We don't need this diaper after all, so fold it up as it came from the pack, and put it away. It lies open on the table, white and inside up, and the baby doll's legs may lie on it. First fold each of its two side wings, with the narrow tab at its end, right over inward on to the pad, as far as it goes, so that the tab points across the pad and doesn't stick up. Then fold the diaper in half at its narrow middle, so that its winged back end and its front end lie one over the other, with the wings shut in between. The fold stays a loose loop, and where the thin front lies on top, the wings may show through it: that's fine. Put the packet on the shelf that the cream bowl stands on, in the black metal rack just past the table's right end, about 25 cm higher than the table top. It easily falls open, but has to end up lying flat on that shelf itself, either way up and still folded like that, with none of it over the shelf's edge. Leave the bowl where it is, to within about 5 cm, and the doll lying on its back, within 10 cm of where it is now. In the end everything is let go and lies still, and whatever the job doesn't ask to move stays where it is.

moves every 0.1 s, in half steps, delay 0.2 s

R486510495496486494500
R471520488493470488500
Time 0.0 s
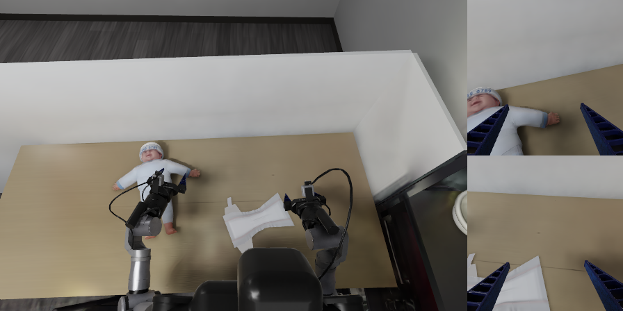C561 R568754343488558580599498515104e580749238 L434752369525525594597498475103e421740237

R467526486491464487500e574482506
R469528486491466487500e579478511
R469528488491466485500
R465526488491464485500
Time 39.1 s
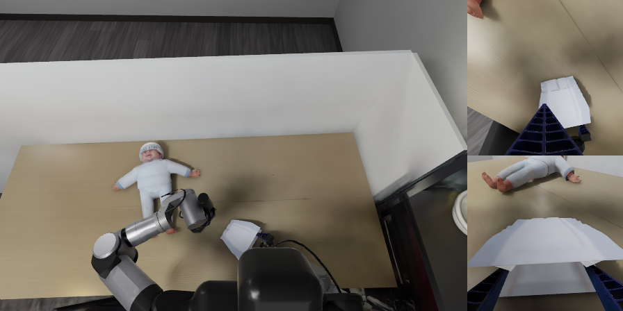C561 R516805299425539553557500582102e612735227 L469769313506599510569489571000e408700274

R533508474493496490500 L443484483505524512500
R525504482496496492500 L457488487503516510500
R517498483498496496500 L463490486502516508500
R523498481498498494500 L455488487502520508500
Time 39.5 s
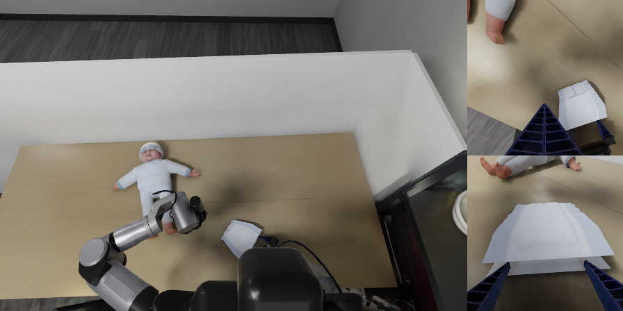C561 R521807295426545550556500583102e616732228 L459767310501599511578492562000e403695269

R525502480496498492500 L457488487502516508500
R511500487 L478492493502508504500
R508494492498498498500 L482494493502508504500
R508492492498498498500 L480494493502510504500
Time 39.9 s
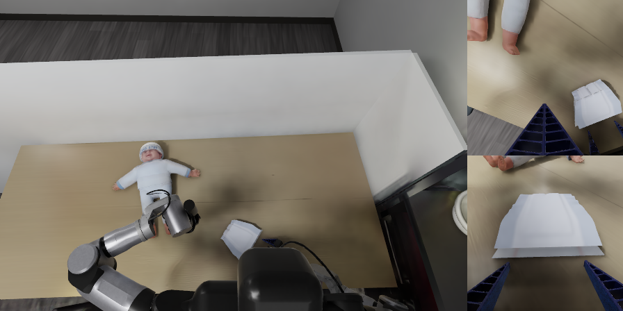C561 R526807292427549548555499583102e620728228 L452765308497599513585496553000e399690265

R510492491498498496500 L480494493500510504500
R506494494 L482494497500508504500
R504494494498500498500 L486496497502506502500
R504496496 L488496497502506502500
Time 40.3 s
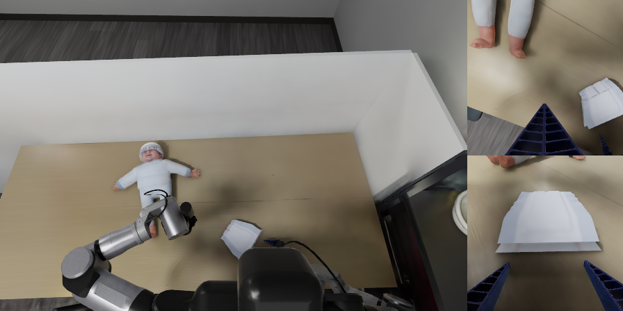C561 R527805291428551547554500584102e622725229 L447764307494599514588498547000e397688263

R504496496 L490496497
R504496496500498498500 L490496499500504502500
R504496496 L490496497500506502500
R502496498500500498500 L492496496
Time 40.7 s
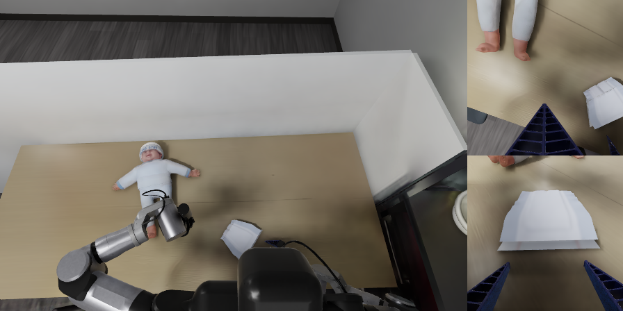C561 R529805290429552546554500584102e623724230 L445763306493599515590499544000e396686261

hold
hold
hold
hold
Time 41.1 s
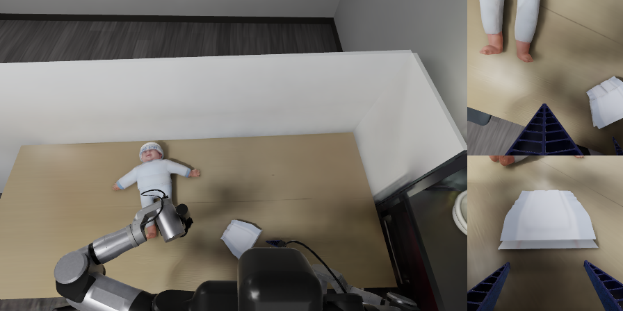C561 R529804290429553547555499584102e624722234 L444763306493599515590500543000e396685260

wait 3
R477470515491498489500
R456440531485496479500
R432434542491492481491
R432466538491494481491
R438480536493496482495
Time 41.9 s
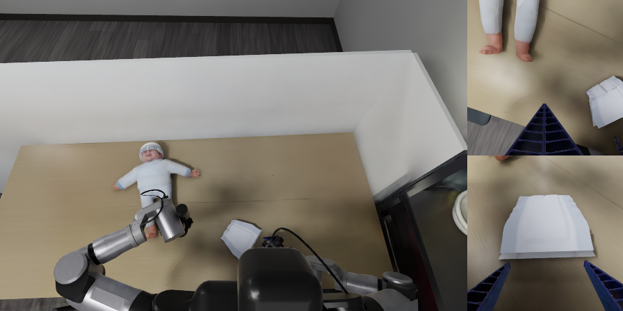C561 R523797295436565541554501584099e622719250 L444763306493599515590500543000e396685260

R440484540493496484490
R440490542491498485490
R445490545493498484494
R444496543491500483492
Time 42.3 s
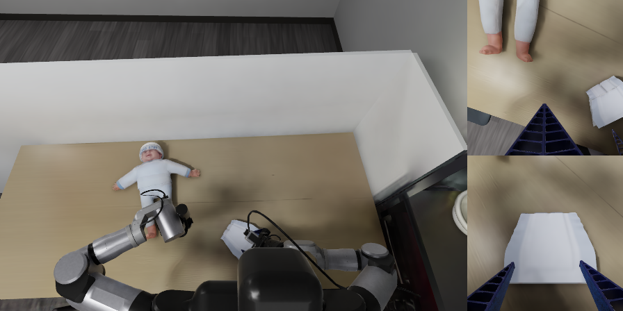C561 R511795302445576534553501585086e609720270 L444763306493599515590500543000e396685260

R441500548491500479493e402502564
R450498541493500482500e417502545
R460504536491504485500
R468512532489504481500
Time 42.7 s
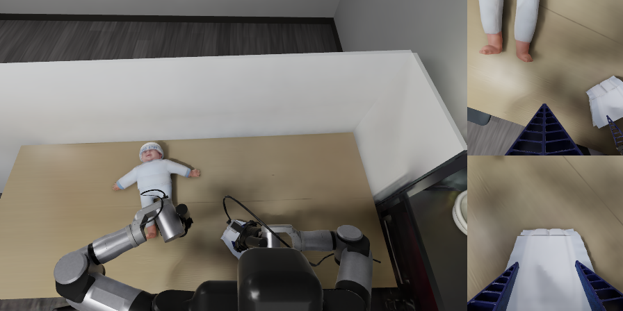C561 R501795308454584528553501585079e594720283 L444763306493599515590500543000e396685260

R468508530491504483500
R483504521497502490500
R485504515498502492500
R485508513493502490500
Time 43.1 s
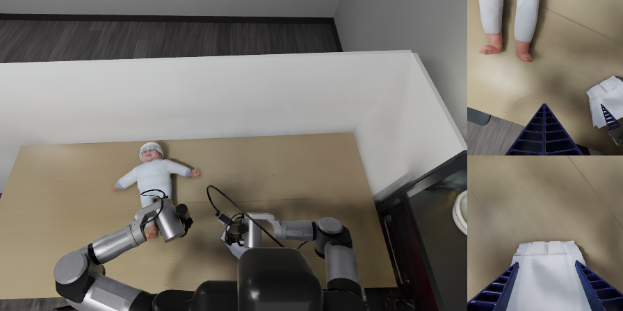C561 R494797313465591523555500583079e579719289 L444763306493599515590500543000e396685260

R481504513496502492500
R489504515498502492500
R489504509496500494500
R489502511498502496500
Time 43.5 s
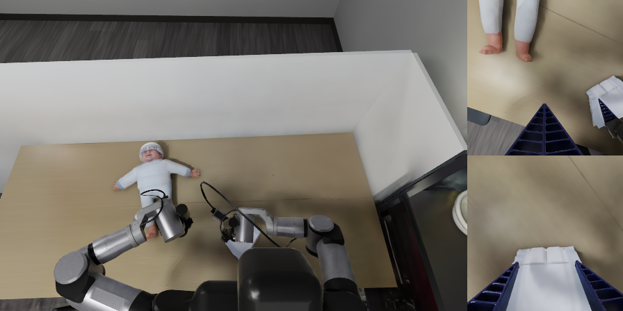C561 R491799315472594519556500583079e570717290 L444763306493599515590500543000e396685260

R490502509498502494500
R488502507496500494500
R490500509
R496500506
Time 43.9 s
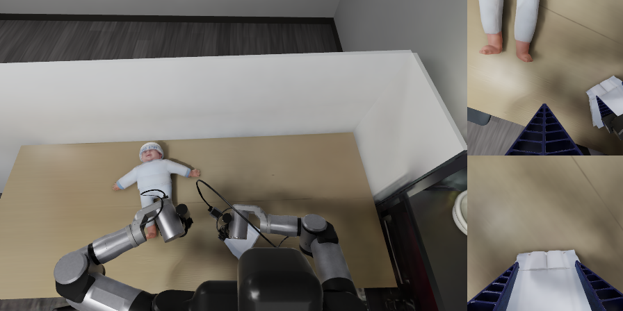C561 R489799316475596517557500582079e566717291 L444763306493599515590500543000e396685260

hold
hold
hold
hold
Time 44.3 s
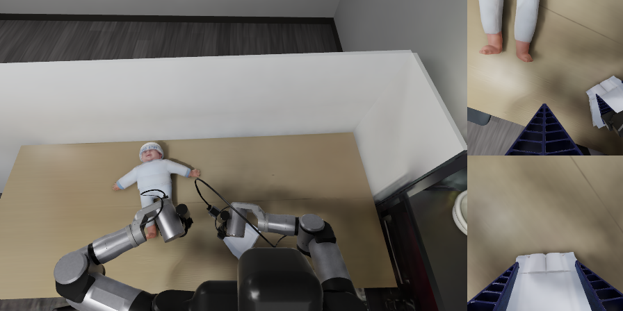C561 R489799317476596517557500582079e564717290 L444763306493599515590500543000e396685260

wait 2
R500520498
R502540496500498500500
R510550491
R512548493500498498500
R515536489
R521524487
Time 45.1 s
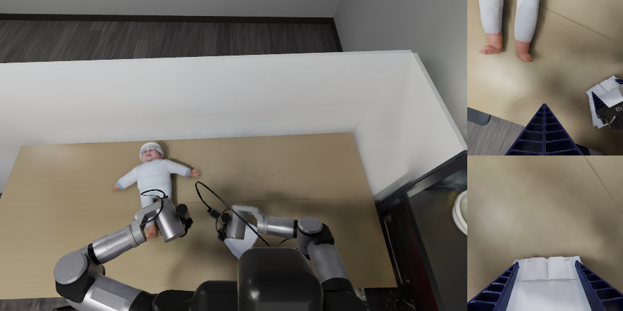C561 R490808316476596516556500583079e564719289 L444763306493599515590500543000e396685260

R514512493500500500460
R506504498500500500460
R502500500500500500460
R502500500500500500478
